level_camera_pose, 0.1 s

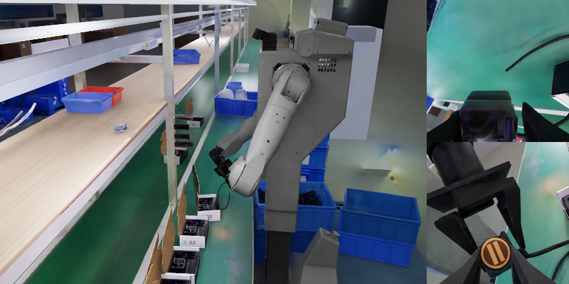R 88 863 1821, 34 21 -92, -79 59 -16, 28. L 109 893 1791, -12 77 62, -75 34 -57, 50. Camera 1019, 0 34 94, 100 0 0
R522716705534521408421559484028 L527723698488577562425534443050

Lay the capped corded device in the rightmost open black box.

R524718704534521408421559484023 L526723698488577563425534444009
